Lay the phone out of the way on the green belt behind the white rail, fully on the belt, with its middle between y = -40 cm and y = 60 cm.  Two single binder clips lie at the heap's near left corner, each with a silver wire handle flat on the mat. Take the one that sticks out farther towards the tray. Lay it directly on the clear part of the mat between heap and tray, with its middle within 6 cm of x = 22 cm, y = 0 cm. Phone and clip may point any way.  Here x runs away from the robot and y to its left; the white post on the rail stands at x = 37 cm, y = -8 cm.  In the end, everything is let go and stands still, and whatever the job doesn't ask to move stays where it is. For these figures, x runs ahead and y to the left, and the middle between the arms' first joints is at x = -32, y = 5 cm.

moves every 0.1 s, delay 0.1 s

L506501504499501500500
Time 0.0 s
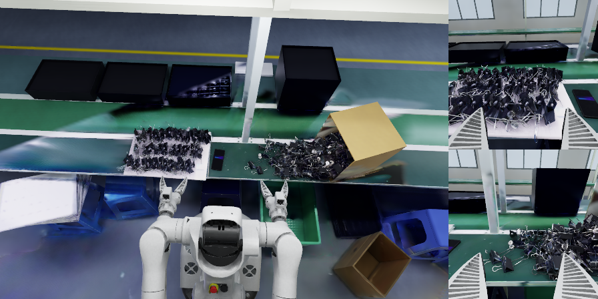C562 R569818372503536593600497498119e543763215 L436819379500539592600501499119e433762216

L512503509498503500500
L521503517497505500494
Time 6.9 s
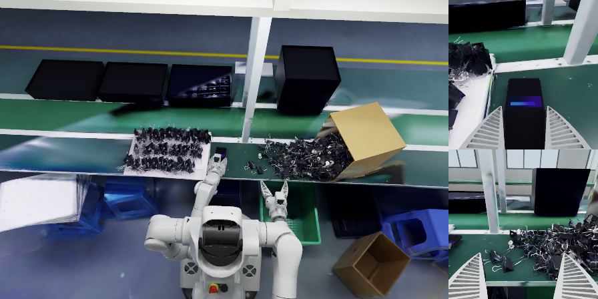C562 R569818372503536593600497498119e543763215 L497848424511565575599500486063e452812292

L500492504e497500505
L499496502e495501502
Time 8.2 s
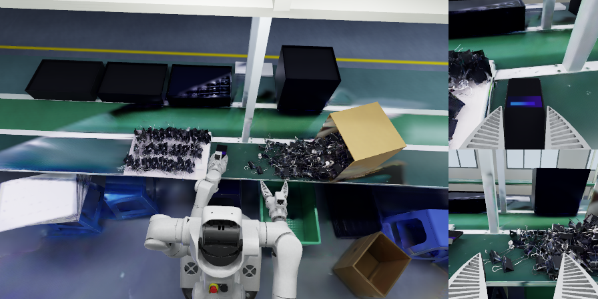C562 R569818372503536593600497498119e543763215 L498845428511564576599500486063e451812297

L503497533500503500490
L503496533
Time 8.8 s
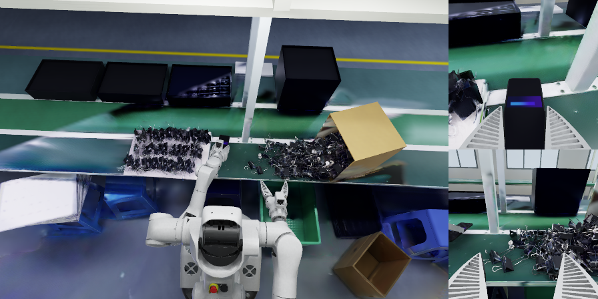C562 R569818372503536593600497498119e543763215 L501844447515565575598499482063e450809316

L499496526501502500490
L504500531
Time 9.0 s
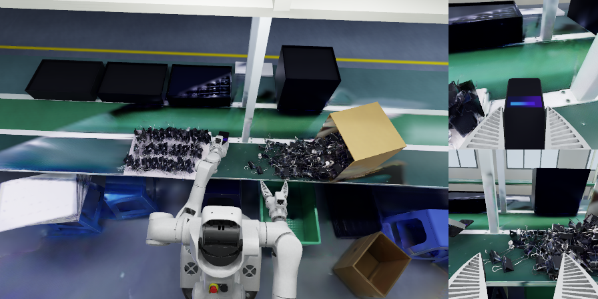C562 R569818372503536593600497498119e543763215 L501843451516565575598499480063e449807321

L502499539501502501490
L503498525
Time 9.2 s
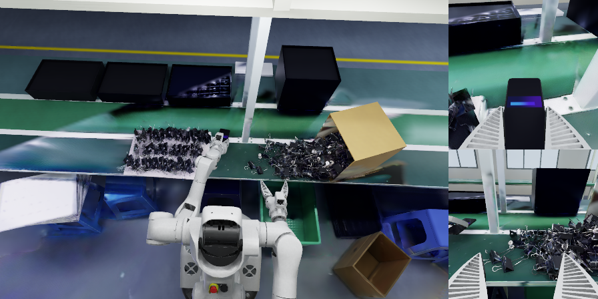C562 R569818372503536593600497498119e543763215 L502844458516564575598500479063e448805326

L502499525500502500490
L504504531500503499490e489483529
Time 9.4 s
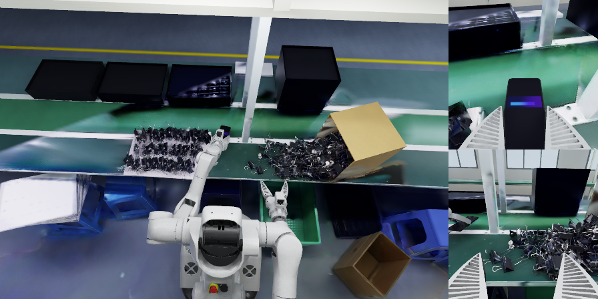C562 R569818372503536593600497498119e543763215 L503844462517565574597500478063e447802331

L503503538500503500490e487479534
L498501525
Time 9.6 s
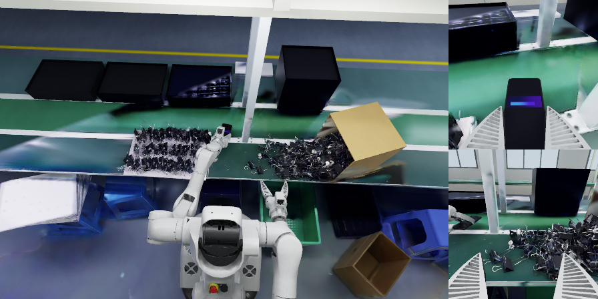C562 R569818372503536593600497498119e543763215 L504845469519565574597499476063e445799336

L501500525501502500490
L506504531500504500490
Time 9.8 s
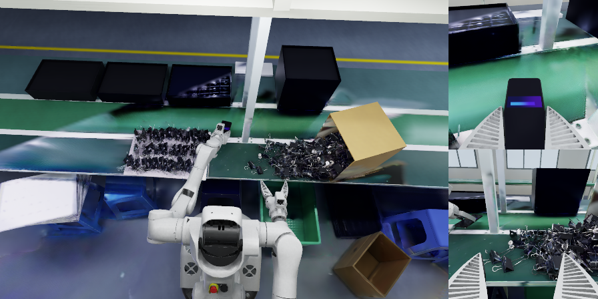C562 R569818372503536593600497498119e543763215 L504845474520564574597499474063e444796341

L504505537500503500490
L503505535501502500490
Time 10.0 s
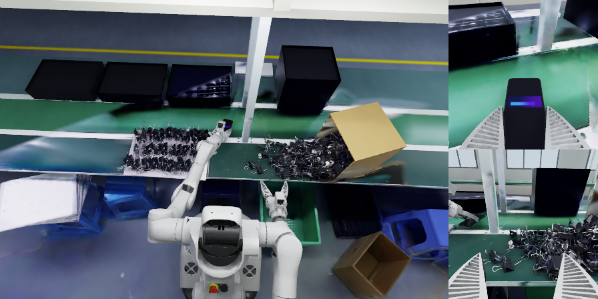C562 R569818372503536593600497498119e543763215 L505847481522565573596499472063e444791346

L504507528
L504507521500502500490
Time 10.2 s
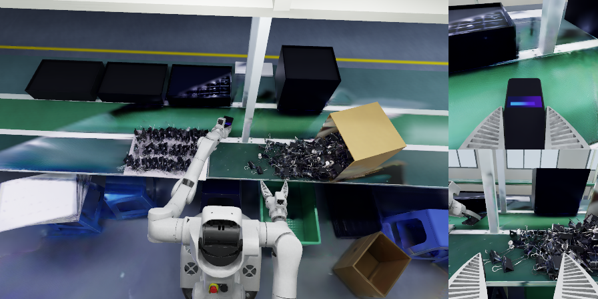C562 R569818372503536593600497498119e543763215 L506849486522564573596499471063e445787351

L504504517
L501505512
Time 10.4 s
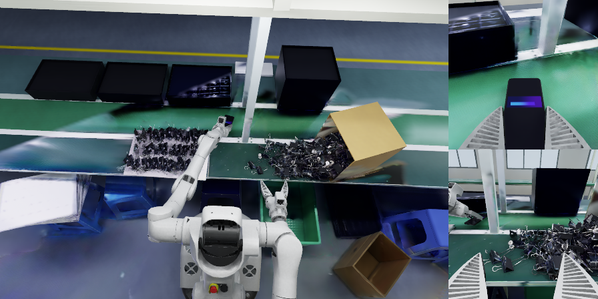C562 R569818372503536593600497498119e543763215 L507851489524565573595498470063e445783354

L502506508
L502508506
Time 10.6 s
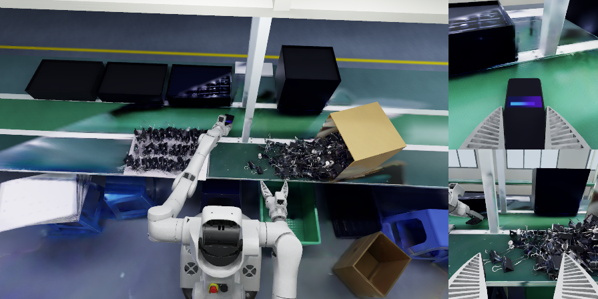C562 R569818372503536593600497498119e543763215 L507852491524564573595498470062e446781356

L502506505
L501504504
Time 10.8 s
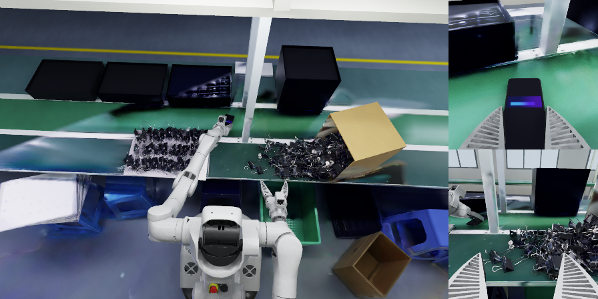C562 R569818372503536593600497498119e543763215 L507854492524564573595498470062e447780357

L501504503
L501503502
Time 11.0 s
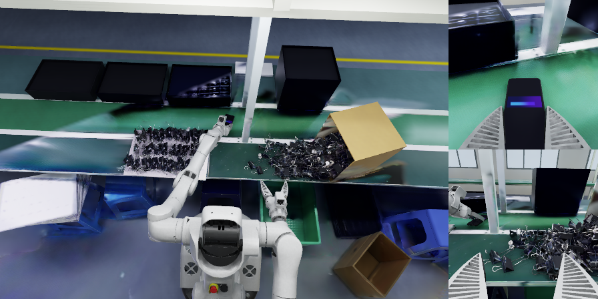C562 R569818372503536593600497498119e543763215 L507854492524564573596498470062e447779358

L501503501
L501504501
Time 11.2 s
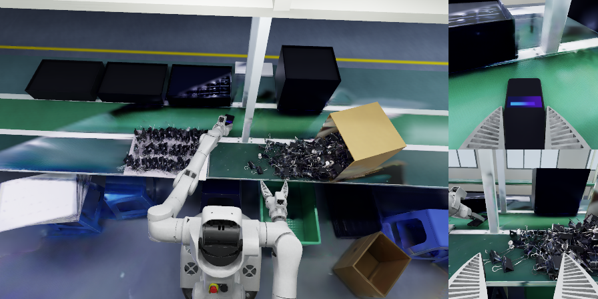C562 R569818372503536593600497498119e543763215 L508855493524564573596498470062e448778358

L501504501
L501501501501501501526
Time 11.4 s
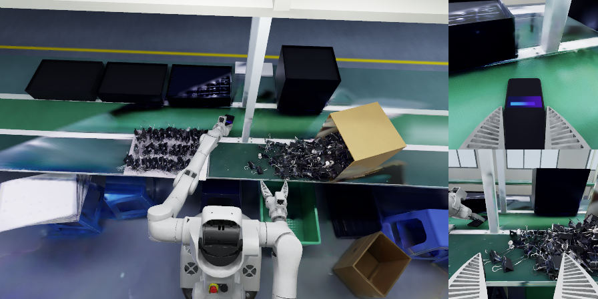C562 R569818372503536593600497498119e543763215 L508856493524564573596498470062e448778358

L501500500501501501526
L500500500500500501525
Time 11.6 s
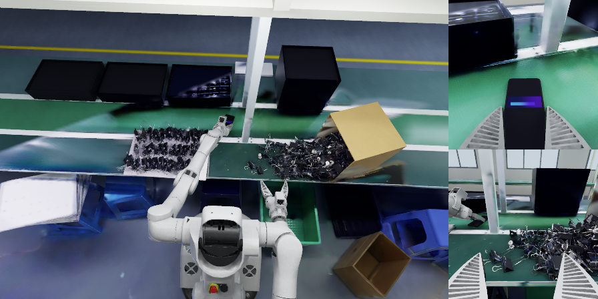C562 R569818372503536593600497498119e543763215 L508855493524564573595499470083e448778358

L499503498499500501505
L499503499
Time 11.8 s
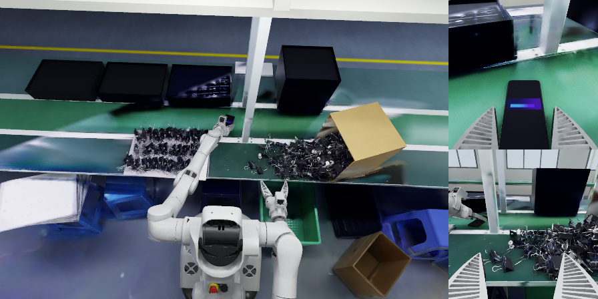C562 R569818372503536593600497498119e543763215 L508855493524564573595499470086e448778358

L499502499
hold
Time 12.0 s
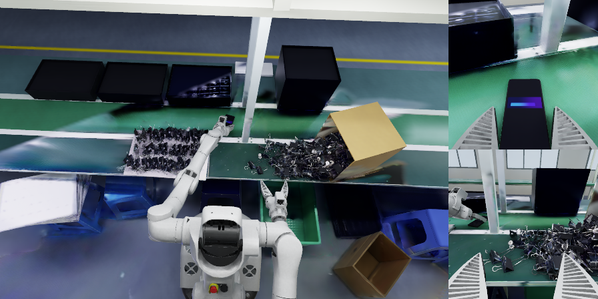C562 R569818372503536593600497498119e543763215 L508856493523564573595500470086e448778358

hold
hold
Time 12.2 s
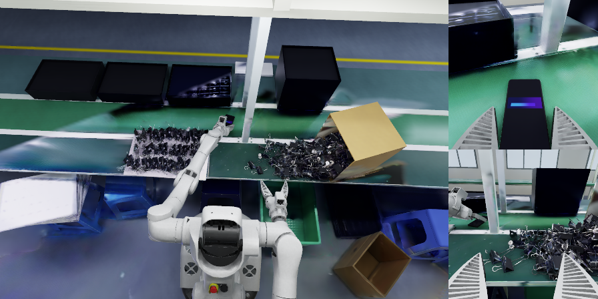C562 R569818372503536593600497498119e543763215 L508856493523564573595500470086e448777358

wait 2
L499495497
L498490495
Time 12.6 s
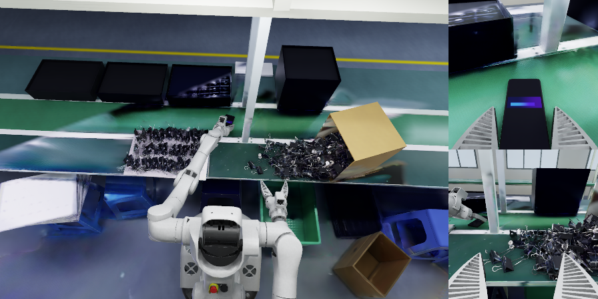C562 R569818372503536593600497498119e543763215 L508855493524564573595499470086e448778358

L498483483500502500500
L499479471499504500500
